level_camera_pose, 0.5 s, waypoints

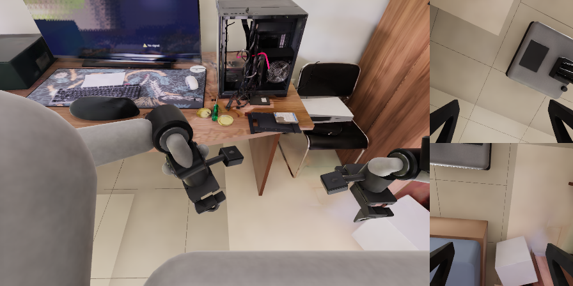R 338 487 270, -8 100 -1, -8 0 100, 89. L -22 463 283, 22 97 10, 42 0 -91, 89. Base. Camera 616, 0 71 70, 100 0 0
R585622318492600499492500600089 L495616321522597510542500409089 B500500500

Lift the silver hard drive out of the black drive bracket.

B525503499
